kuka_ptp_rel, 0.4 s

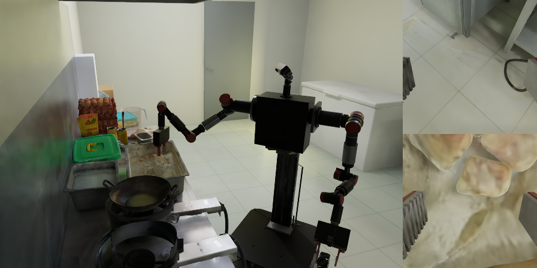R joints 138 -52 -55 -82 -7 137 24, 369 -676 122, 3 -3 -100, -98 -19 -3, 58. L joints -80 -89 104 -102 17 45 -21, 554 391 -92, 75 1 -66, 1 -100 0, 70. Torso joints 573. Base. Head -56 41. Camera 1766 477 901, -80 -49 -34, -52 85 0

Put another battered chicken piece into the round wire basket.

R: PTP_REL {A1 -1.82, A2 -0.61, A3 1.16, A4 2.83, A5 -0.68, A6 -1.85, A7 0.61}
R: GRIP(59.0)
SET_base({forward 0.0, left 0.0, turn_left -0.15})
